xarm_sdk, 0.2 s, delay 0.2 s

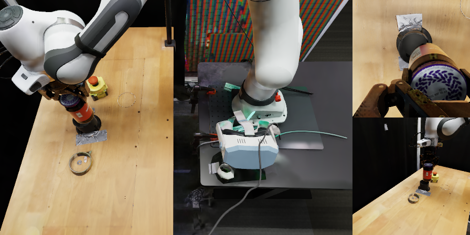R 644 115 204, 2 0 -100, -99 -16 -1, 71. Camera 266 491 865, 3 -45 -89, -100 -6 0
arm.set_servo_cartesian([644.0, 114.7, 204.0, -179.1, -0.4, -80.9])
arm.set_gripper_position(689)

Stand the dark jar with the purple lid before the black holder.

arm.set_servo_cartesian([554.1, 108.5, 196.5, -179.7, -0.2, -80.5])
arm.set_gripper_position(305)
